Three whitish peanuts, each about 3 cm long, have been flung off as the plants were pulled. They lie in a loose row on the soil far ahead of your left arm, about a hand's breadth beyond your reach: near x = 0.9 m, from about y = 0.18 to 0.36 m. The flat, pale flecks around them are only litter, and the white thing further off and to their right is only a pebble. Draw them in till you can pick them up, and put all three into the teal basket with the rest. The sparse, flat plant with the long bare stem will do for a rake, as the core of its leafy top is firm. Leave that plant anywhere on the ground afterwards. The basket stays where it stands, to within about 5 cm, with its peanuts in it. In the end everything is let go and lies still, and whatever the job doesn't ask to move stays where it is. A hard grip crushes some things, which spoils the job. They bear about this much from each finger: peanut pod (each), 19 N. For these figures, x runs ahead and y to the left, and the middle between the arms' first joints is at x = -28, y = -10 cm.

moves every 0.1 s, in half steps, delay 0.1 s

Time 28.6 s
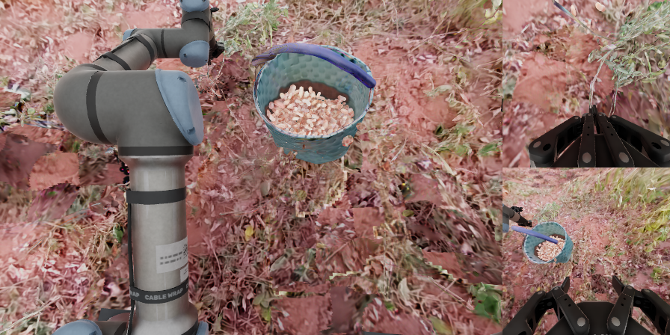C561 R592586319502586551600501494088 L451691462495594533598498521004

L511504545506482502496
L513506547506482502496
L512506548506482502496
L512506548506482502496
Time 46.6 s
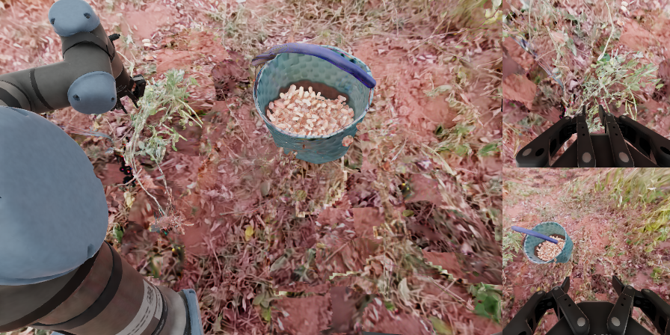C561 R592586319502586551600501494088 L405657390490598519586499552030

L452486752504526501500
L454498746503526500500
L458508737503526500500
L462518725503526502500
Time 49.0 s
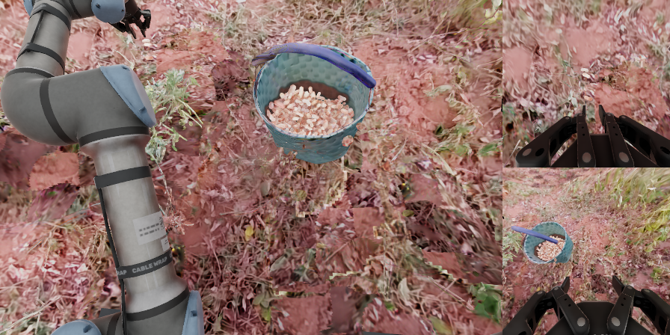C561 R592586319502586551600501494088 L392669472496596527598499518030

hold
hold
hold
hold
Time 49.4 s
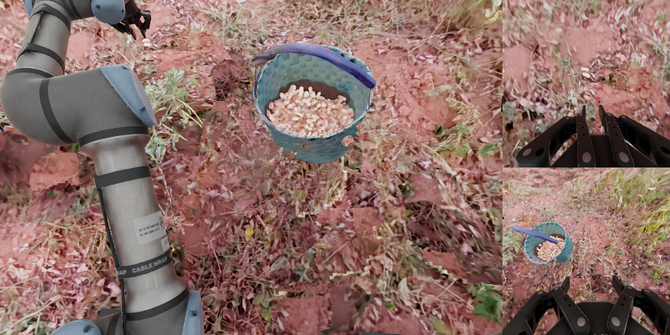C561 R592586319502586551600501494088 L392670472496596526598499518030

L499496502
L499494502
L499494502
L498506503499506502500
L494536508496520499500
L491576513491540499500
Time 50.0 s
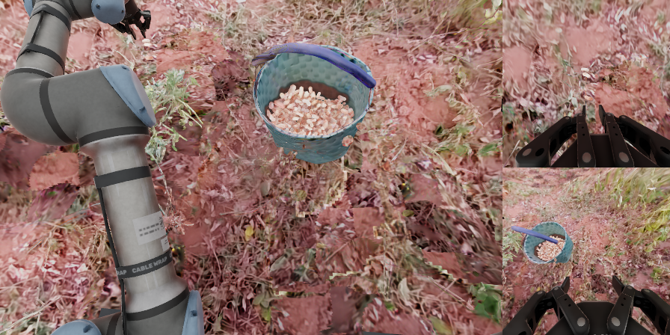C561 R592586319502586551600501494088 L392669472496596527599500517030

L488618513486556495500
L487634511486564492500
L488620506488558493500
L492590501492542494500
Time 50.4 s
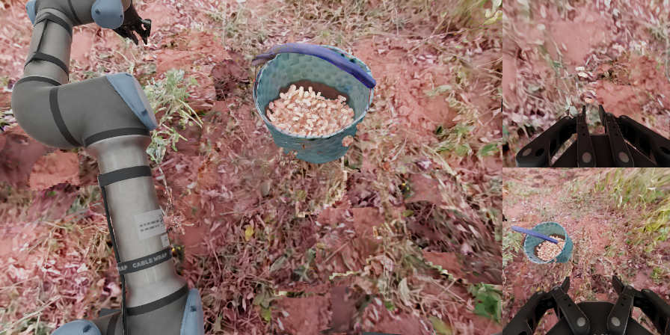C561 R592586319502586551600501494088 L390681474503597522600498495030

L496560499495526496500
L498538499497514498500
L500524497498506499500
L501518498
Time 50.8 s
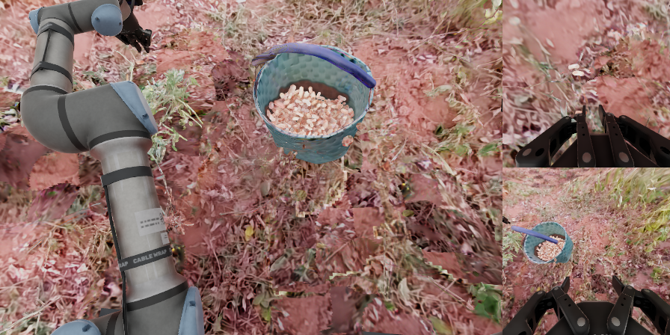C561 R592586319502586551600501494088 L390687474506598521599497484030

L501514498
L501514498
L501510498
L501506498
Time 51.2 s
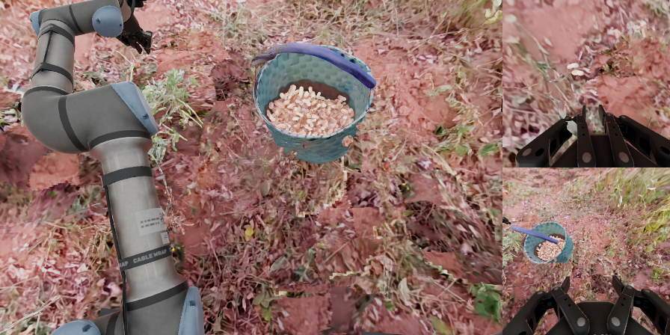C561 R592586319502586551600501494088 L390688474507598520599497484030

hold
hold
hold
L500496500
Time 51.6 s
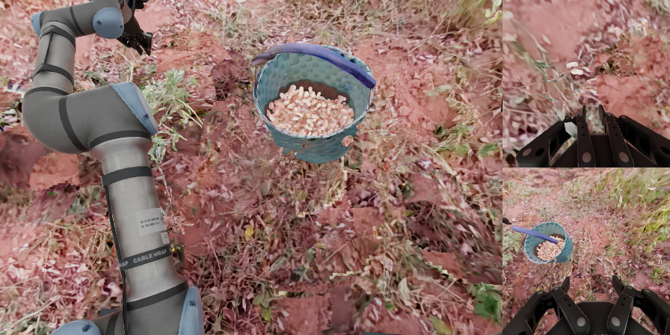C561 R592586319502586551600501494088 L390689474507598520599496484030

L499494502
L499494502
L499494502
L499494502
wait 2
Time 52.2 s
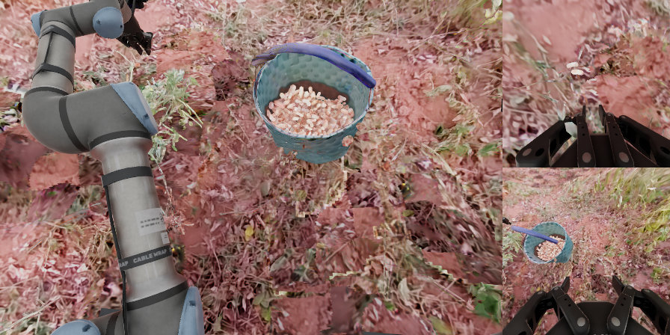C561 R592586319502586551600501494088 L390689474507598520599497484030

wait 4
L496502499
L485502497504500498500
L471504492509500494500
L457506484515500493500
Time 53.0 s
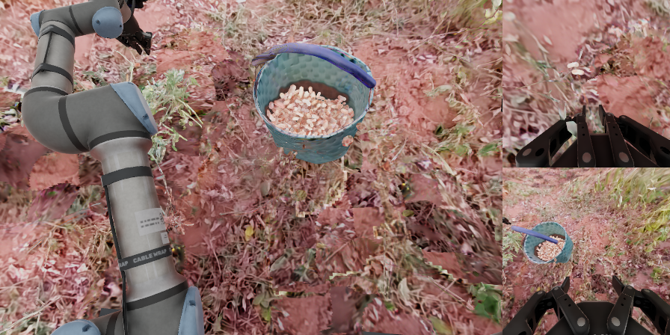C561 R592586319502586551600501494088 L389689474507598520599496484030

L447502474521500491500
L444502461523500492500
L447500451524500491500
L456500448522500494500
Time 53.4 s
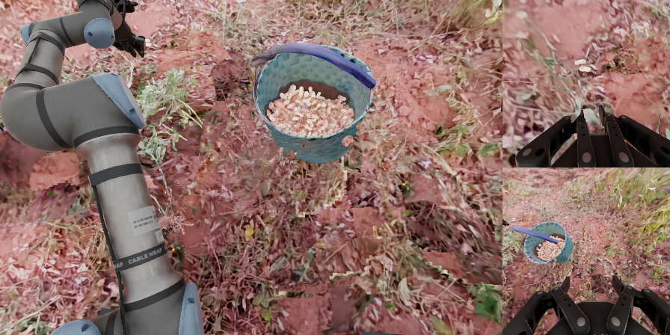C561 R592586319502586551600501494088 L382690470510595528598494484030

L467498454518500493500
L479498467512500497500
L490496480507500498500
L495496489
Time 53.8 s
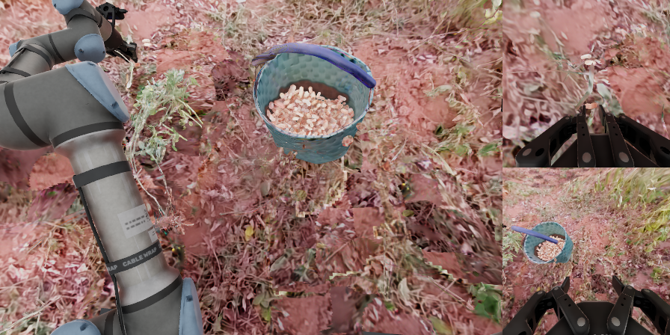C561 R592586319502586551600501494088 L378690465513593535598493483030

L498496496
hold
hold
hold
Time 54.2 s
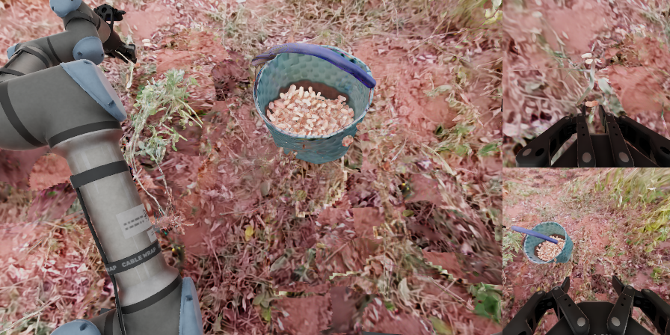C561 R592586319502586551600501494088 L378690465513593535598493483030

hold
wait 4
L504512505500494503517
L505522511502488507517
L506526512501486508517
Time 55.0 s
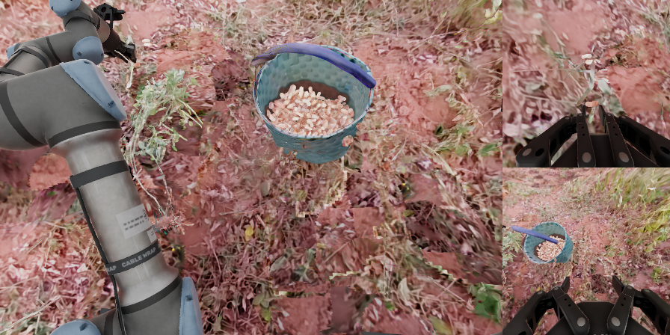C561 R592586319502586551600501494088 L378689465512593536599493484030

L509536514500488507517
L508544513499492504500
L508546513
L506538512
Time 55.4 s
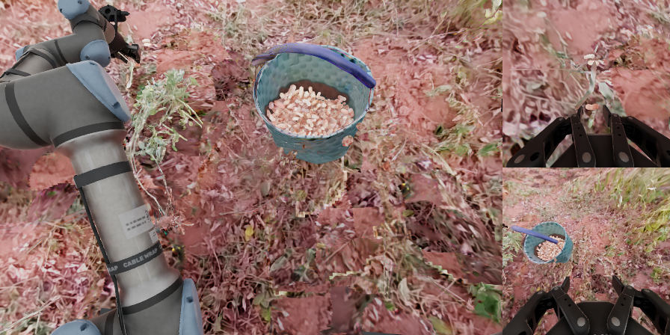C561 R592586319502586551600501494088 L379693467508593537599496489047

L504534508
L502528507
L504524505
L502520504
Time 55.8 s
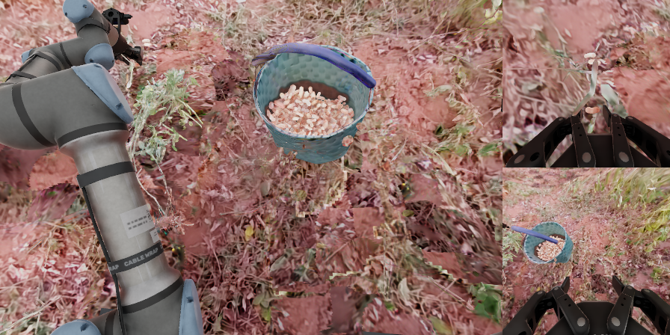C561 R592586319502586551600501494088 L379696468507593537599497489047

L503518502
L503514502498500499483
L503512500498500499483
L503510500498500499483
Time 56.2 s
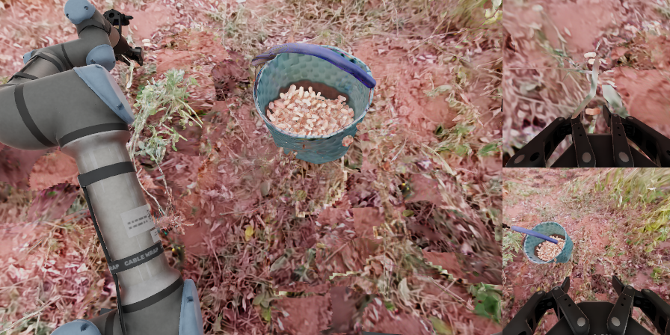C561 R592586319502586551600501494088 L379696469507593537599497489047

L503510500
L503510500
L503508500
L503508500
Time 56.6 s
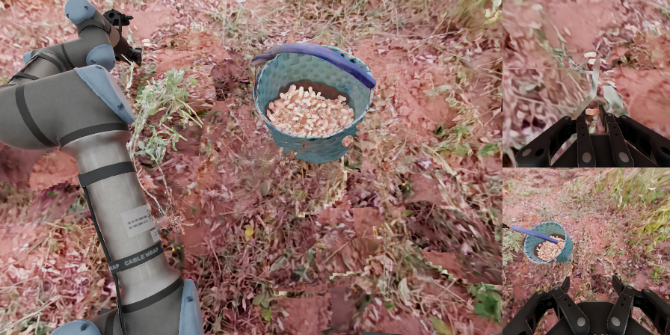C561 R592586319502586551600501494088 L379697469508593537599496489030

L502506497
L502506497
L502506497
L502506497
L502506497
L502494494
L501484488
L499472484
L500462480
L497452480
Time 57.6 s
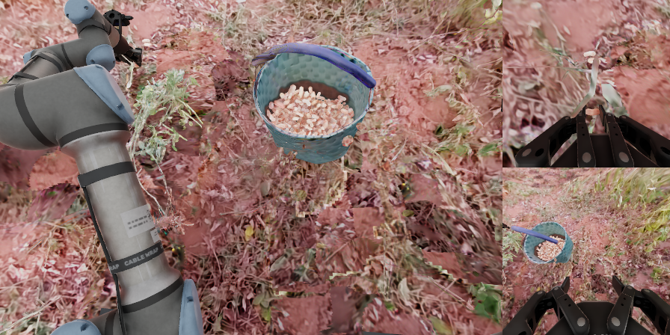C561 R592586319502586551600501494088 L380696467508593536599496489030

L493446482
L494458488
L494468491
L496478495
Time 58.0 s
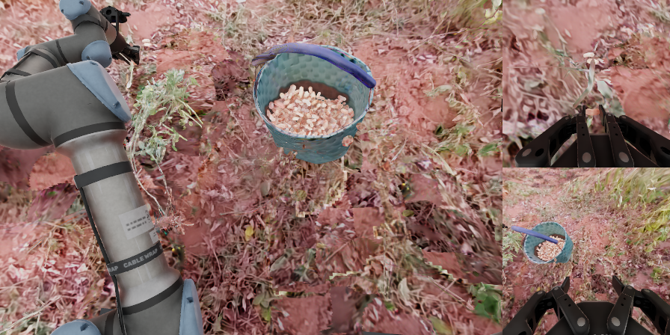C561 R592586319502586551600501494088 L379692466508593536599496489030

L497484498
L497488498
L496490499
L496490499
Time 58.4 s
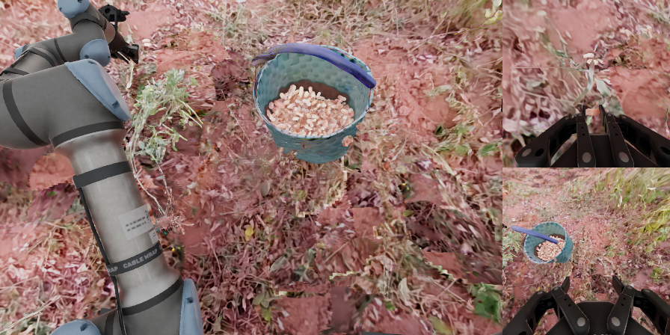C561 R592586319502586551600501494088 L379691465508593536599496489030

L497494500
L497496500
hold
hold
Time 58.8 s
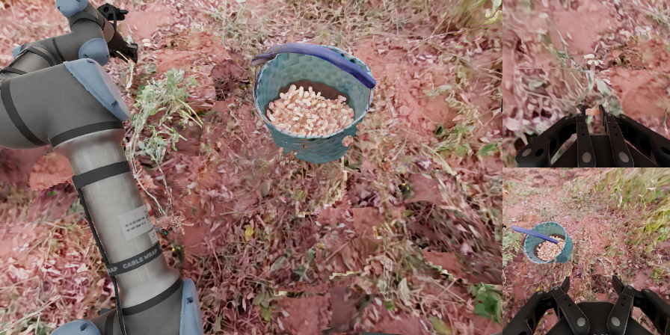C561 R592586319502586551600501494088 L379690465508593536599496489030

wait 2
L518492503500502500500
L565466510499510502500
L639422517498524503500
L728370521496540505500
L703382517496536505500
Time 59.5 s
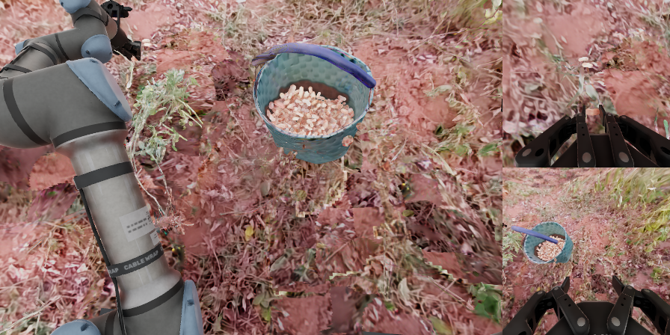C561 R592586319502586551600501494088 L388684467509593536599496484030

L771342502494548505500
L708378496495536504500
L782334474494550505500
L722370474496538505500
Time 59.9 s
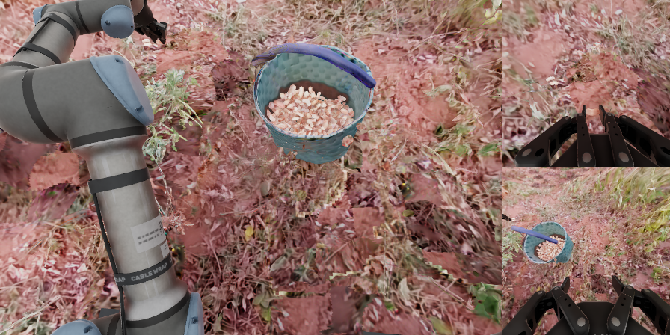C561 R592586319502586551600501494088 L417668467513594532594498467030

L800322439495552506500
L736360445496542505500
L677394454498532503500
L740354413496544505500
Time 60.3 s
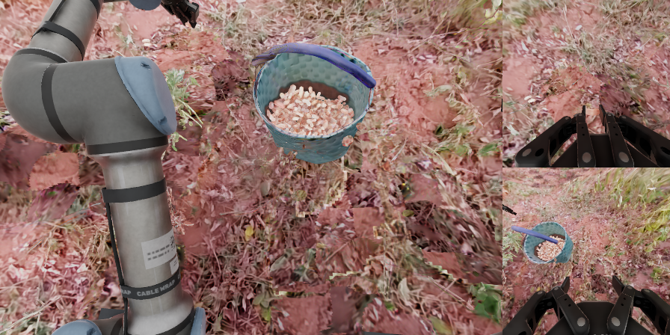C561 R592586319502586551600501494088 L448649462517595527586499450030

L686386428496534505500
L776326370495552506500
L719360390496542505500
L665394413496532505500
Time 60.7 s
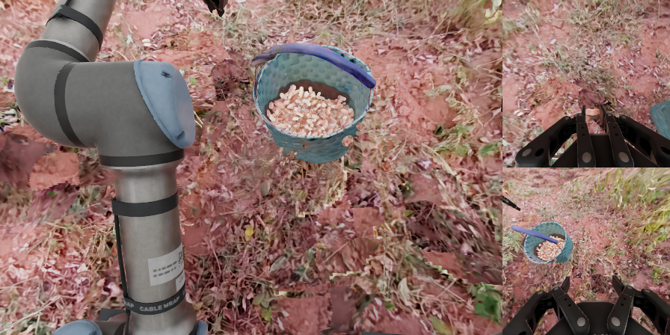C561 R592586319502586551600501494088 L474633452520595523577500436030

L712358360496544505500
L663390386496534505500
L725340318496550505500
L676372351496540505500
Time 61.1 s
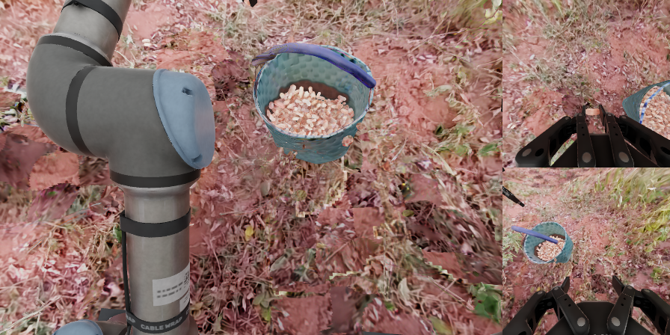C561 R592586319502586551600501494088 L496618438521596518565500424030

L708342298498550506500
L654380340498538506500
L668362301498546506500
L622396347498534503500
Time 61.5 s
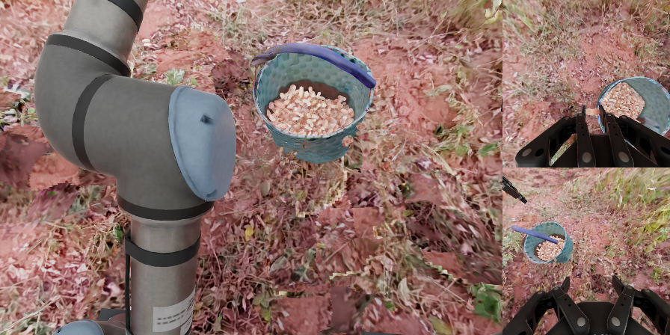C561 R592586319502586551600501494088 L519602417522597513550500414030

L626388322496538505500
L613394322498536503500
L593410345498532503500
L564434386500522503500
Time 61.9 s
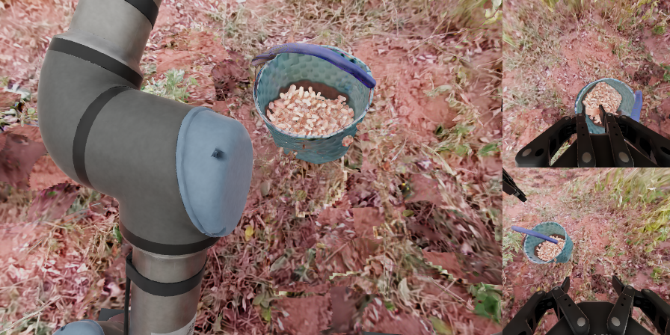C561 R592586319502586551600501494088 L533588396522597509537500407030

L539460427500514503500
L520478460500508503500
L510490480
L505494489
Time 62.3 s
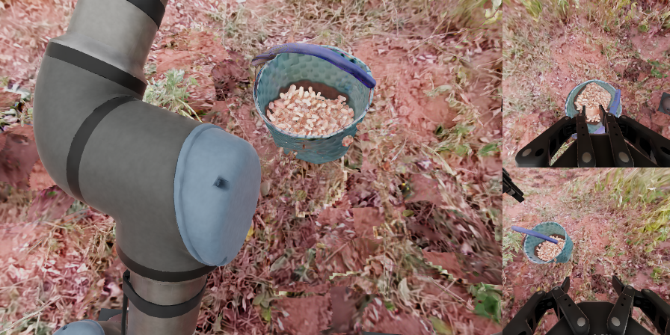C561 R592586319502586551600501494088 L538584388522597508531500405030

L504498495
hold
hold
L499504502
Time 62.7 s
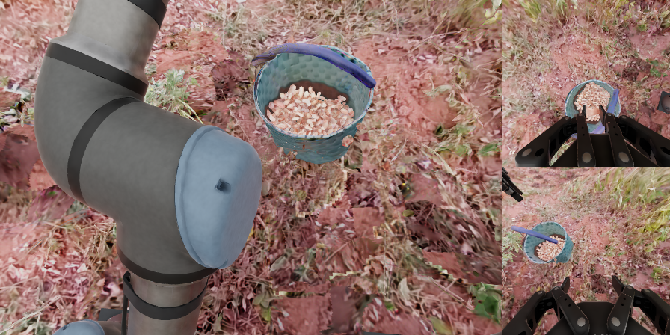C561 R592586319502586551600501494088 L538583387521597508530501405030

L500506503
L499504502
hold
hold
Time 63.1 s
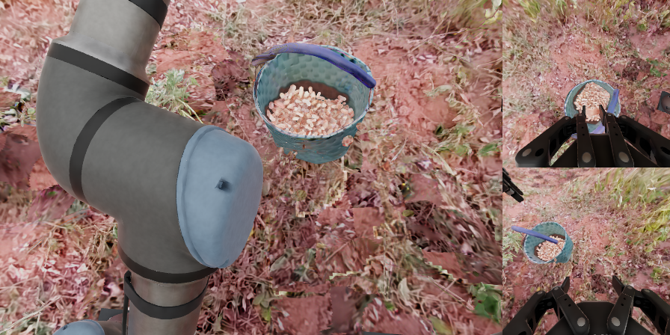C561 R592586319502586551600501494088 L538583387521597507530501405030

hold
L499518504
L498562516493502502500
L494626528489506505500
L486694532483510510500
